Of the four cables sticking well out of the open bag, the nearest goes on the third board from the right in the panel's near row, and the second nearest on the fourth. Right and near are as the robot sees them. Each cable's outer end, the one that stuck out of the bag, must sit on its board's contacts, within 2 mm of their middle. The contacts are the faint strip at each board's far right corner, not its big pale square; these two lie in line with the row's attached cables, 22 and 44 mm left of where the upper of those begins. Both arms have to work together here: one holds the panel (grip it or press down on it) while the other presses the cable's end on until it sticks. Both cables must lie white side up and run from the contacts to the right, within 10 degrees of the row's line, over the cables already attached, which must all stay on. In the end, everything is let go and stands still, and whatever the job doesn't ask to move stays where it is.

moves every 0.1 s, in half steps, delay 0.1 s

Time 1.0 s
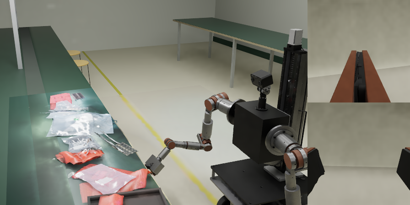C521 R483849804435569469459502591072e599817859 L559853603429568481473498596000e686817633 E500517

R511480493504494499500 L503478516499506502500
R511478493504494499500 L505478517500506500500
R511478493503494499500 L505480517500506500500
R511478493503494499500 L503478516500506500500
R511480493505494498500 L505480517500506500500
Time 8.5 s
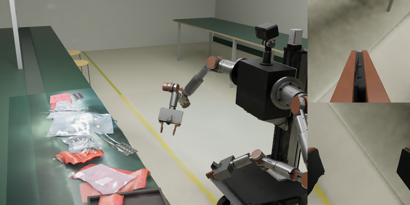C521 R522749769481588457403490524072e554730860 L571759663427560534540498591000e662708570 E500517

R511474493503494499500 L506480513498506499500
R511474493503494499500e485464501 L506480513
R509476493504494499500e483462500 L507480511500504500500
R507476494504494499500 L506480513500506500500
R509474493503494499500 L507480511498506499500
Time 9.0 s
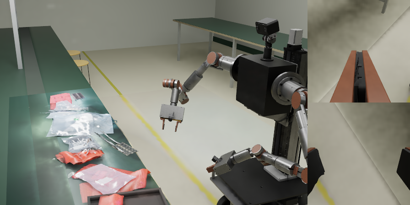C521 R525743767484589458402491519072e552723859 L572754666429560537544498590000e662704571 E500517

R511476493503494499500 L507480511498506499500
R511476493503494499500 L506478513
R511476493504494499500 L506480513500504500500
R509474493504494499500e485462495 L506480513501506498500
R510474491503494499500e484462498 L507480511498506499500
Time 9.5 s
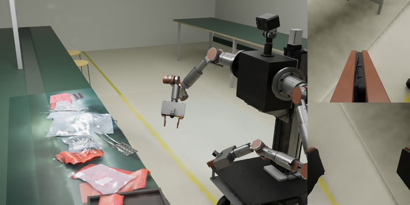C521 R528737765487590459401492513072e550716856 L573748670430559540548498588000e662700573 E500517

R508474495503494499500 L506478513498506499500
R508476495504494499500 L506480513
R509476493504494499500 L506478513500504500500
R510474491503494499500 L506478513500506500500
R509474493503492499500 L507480511500506500500
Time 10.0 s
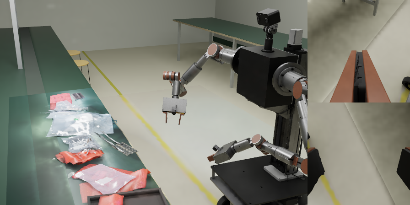C521 R530730763490591461401492507072e548708854 L574742674432559543552498585000e661695574 E500517

R511474493503492499500 L506480513498506499500
R511476493503494499500 L506480513
R511476493504494499500e487464495 L506478513500504500500
R509476493504494499500e483464494 L506480513500506500500
R507474494504494501500 L506480513500506500500
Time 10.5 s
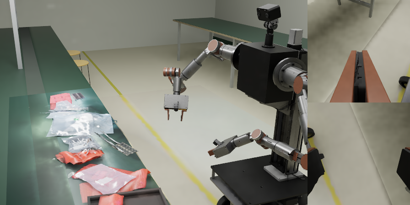C521 R533723760494592462400493500072e546699851 L575735678434559546556498583000e661691576 E500517

R509474493502494501500 L506478513500506500500
R511476493503494499500 L507480511
R511476493504494499500 L506480513498504499500
R509474493504494499500 L506478513498506499500
R509474493503494499500 L506478513500506500500
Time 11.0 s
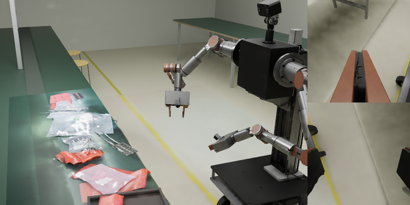C521 R535717758496593464400494495072e544693848 L576729682435558549560499580000e661687577 E500517

R509476493503494499500 L506480513
R509476493503494499500e488464491 L506482513498506499500
R509474493503494499500e488462493 L506480513498506499500
R509476493504494499500 L507478511500504500500
R511476493504494499500 L508478514500506500500
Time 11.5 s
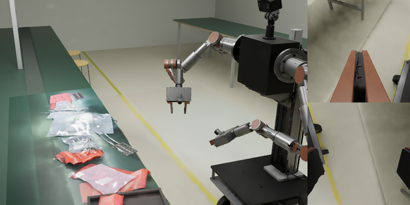C521 R538710756499594466401495489072e542684845 L577723686437558552563499577000e660683579 E500517

R509474493503492499500 L506480513498506499500
R509474493503492499500 L506480513498506499500
R511474493504494499500 L506478513
R511476493504494499500 L506480513500504500500
R509476493503494499500 L506480513500506500500
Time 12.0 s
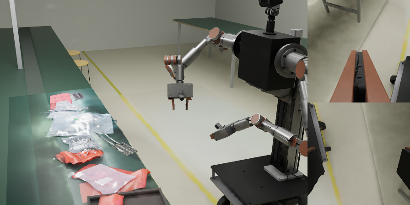C521 R540704754502595468401496483072e542677841 L578717689439557555567499575000e660679581 E500517

R509476493503494499500 L506480513
R509474493503494499500 L506478513498506499500
R510474491502494501500 L508480514500506500500
R511474493504494501500 L506480513500504500500
R511476493504494499500e491464488 L506480513498506499500
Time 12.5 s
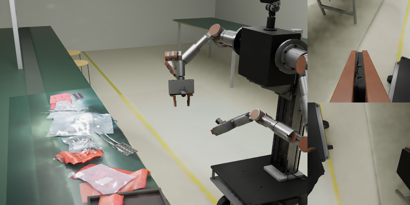C521 R543697752504595470403497477072e541670837 L579711694442557558570499571000e659674583 E500517

R509474493503492499500e491462488 L506478513498506499500
R507474492503492499500 L506480513500504500500
R509476493504494499500 L506480513500506500500
R509476493504494499500 L506480513498506499500
R511474493503494499500 L506478513498504499500
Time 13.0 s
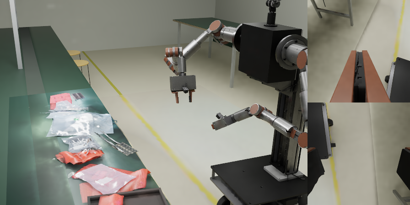C521 R545690749507596473404499471072e540663833 L581705698444557561574500568000e659671585 E500517

R511474493503494499500 L508478514500506500500
R509478493503494499500 L507482511
R504488495 L502492505
hold
L503504499
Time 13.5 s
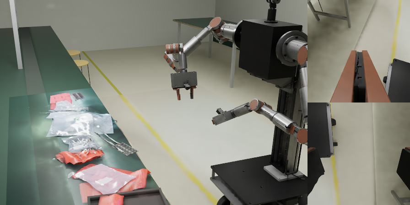C521 R547685748509596474405500468072e539658830 L581700700446556562575500566000e658668586 E500517

L505504498
L505504498
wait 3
B505502501
B509504501
B514506500
B517508500
B519509500
B519509500
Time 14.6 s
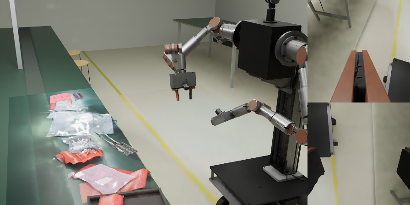C521 R545686746509596474405500468072e537658829 L579701698446557562575500566000e656668584 E500517

B519509500
B519508500
B518508500
B518508500
B518509500
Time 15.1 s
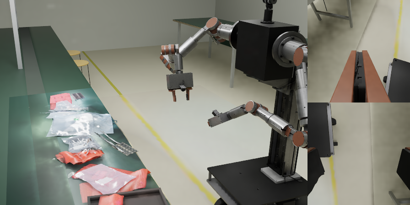C521 R540686741509596474405500468072e533658824 L574701693446557562575500566000e651668580 E500517

B519509500
B519509500
B519509500
B519508500
B519508500
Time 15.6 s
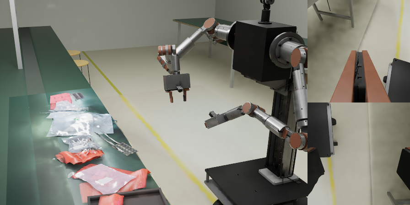C521 R536686737509596474405500468072e528658820 L570701689446557562575500566000e647668576 E500517

B518508500
B518509500
B518509500
B519509500
B519509500
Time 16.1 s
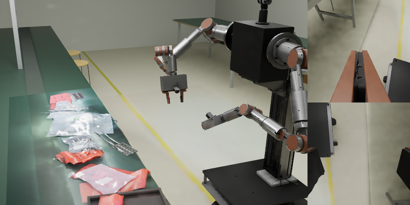C521 R531686733509596474405500468072e523658816 L565701685446557562575500566000e642668571 E500517

B519508500
B519508500
B518508500
B518509500
B518509500
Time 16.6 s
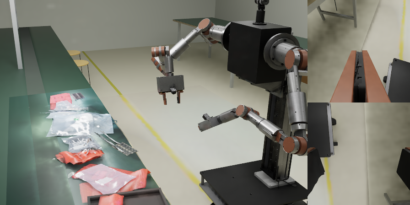C521 R526686728509596474405500468072e519658811 L561701680446557562575500566000e637668567 E500517

B519509500
B519509500
B519508500
B519508500
B519508500
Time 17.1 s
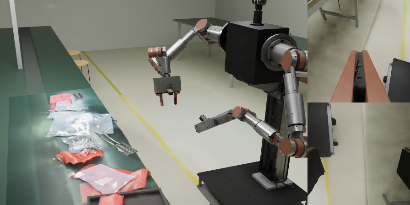C521 R522686724509596474405500468072e514658807 L556701676446557562575500566000e633668562 E500517

B518509500
B518509500
B518509500
B519508500
B519508500
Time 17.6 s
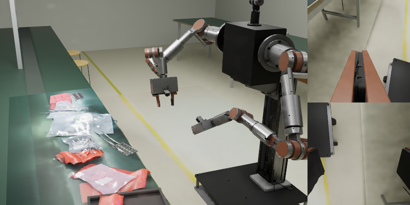C521 R517686720509596474405500468072e510658802 L552701672446557562575500566000e628668558 E500517

B519508500
B519509500
B518509500
B518509500
B518509500
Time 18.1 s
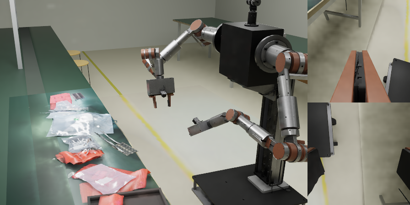C521 R513686715509596474405500468072e505658798 L547701667446557562575500566000e624668554 E500517

B519508500
B519508500
B519508500
B519509500
B519509500
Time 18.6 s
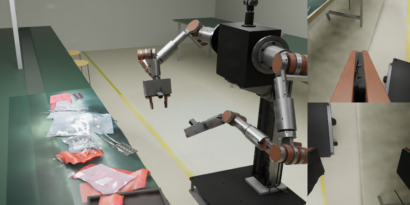C521 R508686711509596474405500468072e500658793 L542701662446557562575500566000e619668549 E500517

B518509500
B518509500
B518508500
B519508500
B519508500
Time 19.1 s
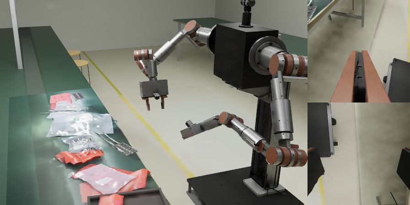C521 R504686707509596474405500468072e496658789 L538701658446557562575500566000e615668545 E500517

B519509500
B519509500
B518509500
B518509500
B518508500
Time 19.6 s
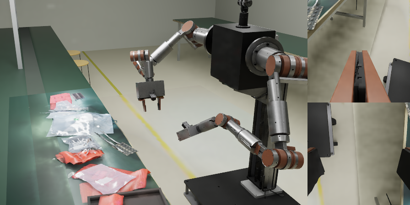C521 R499686702509596474405500468072e491658785 L533701654446557562575500566000e610668541 E500517

B519508500
B519508500
B519509500
B519509500
B519509500
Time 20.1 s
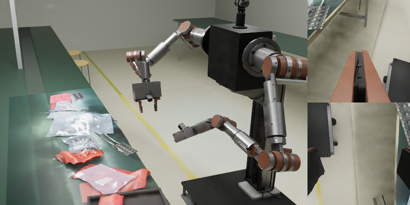C521 R494686698509596474405500468072e487658781 L528701650446557562575500566000e605668536 E500517

B519509500
B518508500
B518508500
B518508500
B518509500
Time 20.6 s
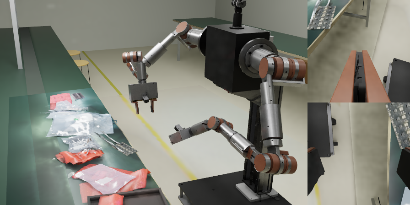C521 R489686693509596474405500468072e482658776 L523701645446557562575500566000e600668531 E500517

B519509500
B519509500
B519509500
B519508500
B519508500
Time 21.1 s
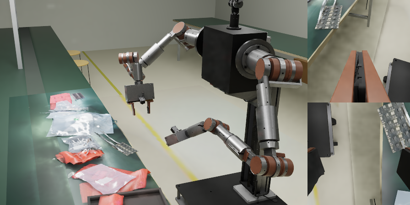C521 R485686689509596474405500468072e478658772 L519701641446557562575500566000e596668528 E500517

B518508500
B518509500
B518509500
B519509500
B519509500
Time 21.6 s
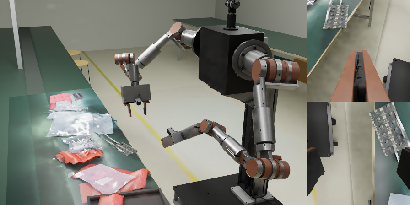C521 R481686685509596474405500468072e473658768 L515701637446557562575500566000e592668523 E500517

B519509500
B519508500
B519508500
B518508500
B518509500
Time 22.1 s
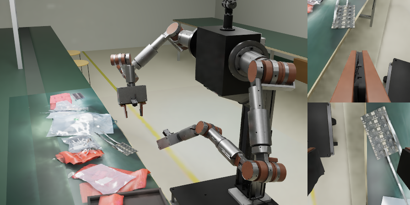C521 R475686680509596474405500468072e468658763 L510701632446557562575500566000e586668518 E500517

B518509500
B518509500
B519509500
B519508500
B519508500
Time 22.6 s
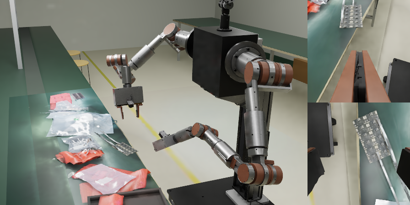C521 R471686676509596474405500468072e464658759 L506701628446557562575500566000e582668514 E500517

B519508500
B519509501
B518509500
B518509500
B518509500
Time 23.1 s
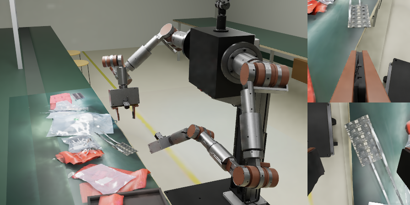C521 R466686671509596474405500468072e459658754 L500701623446557562575500566000e577668510 E500517

B519508500
B519508500
B519508500
B519509500
B518509500
